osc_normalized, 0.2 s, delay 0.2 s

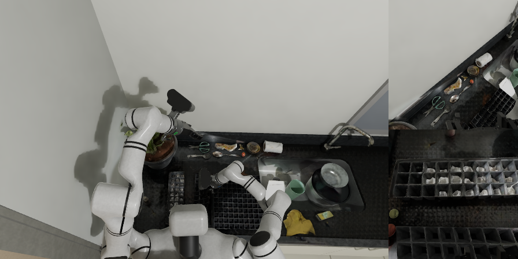R 327 -45 67, 0 39 -92, 100 2 1, 43. L 407 3 528, 42 -41 -81, -69 -72 0, 62. Camera -91 -10 1283, 56 2 -83, 3 -100 0

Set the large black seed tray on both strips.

[0.000, 0.001, 0.046, 0.000, 0.000, 0.000, -0.37, 0.000, 0.000, 0.000, 0.000, 0.000, 0.000, -1.00]
